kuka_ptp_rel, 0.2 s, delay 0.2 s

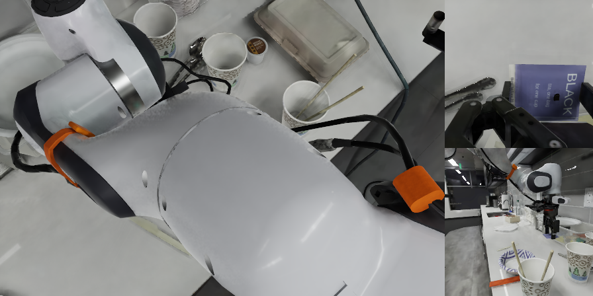R joints -2 25 -20 -101 10 126 7, 622 -212 74, 1 1 -100, 54 84 1, 77. Camera 319 -20 768, 15 -29 -95, -90 -44 0

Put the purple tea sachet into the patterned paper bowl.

PTP_REL {A1 0.01, A2 -0.05, A3 -0.04, A4 -0.06, A5 0.03, A6 0.05, A7 -0.06}
GRIP(66.2)
